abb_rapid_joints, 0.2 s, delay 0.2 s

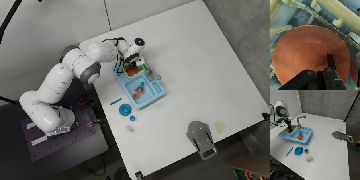R joints 20 56 -3 -89 6 136 63, 617 201 63, -14 -1 -99, 74 67 -11, 24. Camera 380 -343 1449, 11 25 -96, 91 -42 0
MoveAbsJ [20.2,56.1,-3.1,-89.0,6.4,136.3,62.6], vmax, fine, tool0;
g_MoveTo 24.3;

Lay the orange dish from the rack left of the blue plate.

MoveAbsJ [22.7,54.5,-5.8,-86.7,3.8,128.0,66.2], vmax, fine, tool0;
g_MoveTo 10.3;
